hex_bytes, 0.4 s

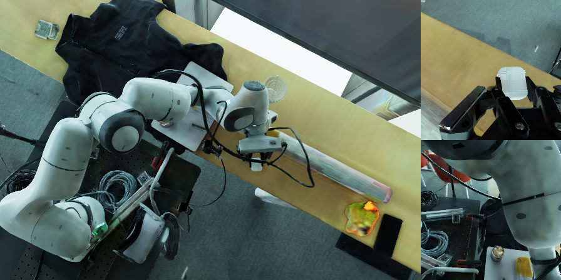R 176 1427 99, 10 75 -66, -99 7 -8, 40. Camera 1480, 1 99 13, 100 -1 0

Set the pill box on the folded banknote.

8078037FD8067F47F9A9A
